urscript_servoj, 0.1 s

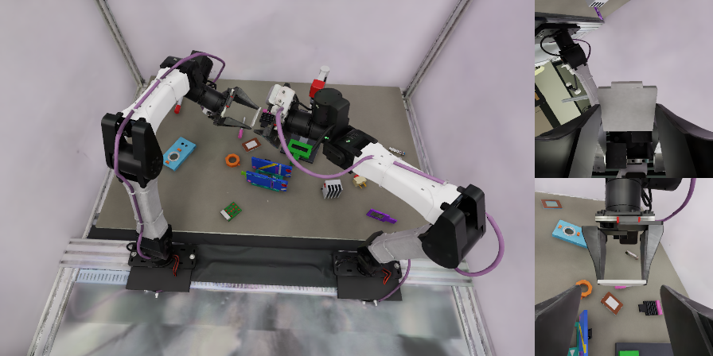R joints 42 75 62 4 -22 -29, 299 19 316, 43 89 -15, 85 -35 41, 80. L joints -14 111 104 -70 56 -76, 342 60 262, -8 -84 -54, 84 -35 41, 56. Camera -192 -1 869, 49 1 -87, 4 -100 2
servoj([0.7314, 1.3119, 1.0908, 0.0656, -0.3781, -0.5050]) # right
rq_move(23) # right
servoj([-0.2369, 1.9383, 1.8191, -1.2212, 0.9771, -1.3207]) # left
rq_move(93) # left

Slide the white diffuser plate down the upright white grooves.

rq_move(20) # right
servoj([-0.2369, 1.9384, 1.8191, -1.2201, 0.9771, -1.3207]) # left
rq_move(132) # left
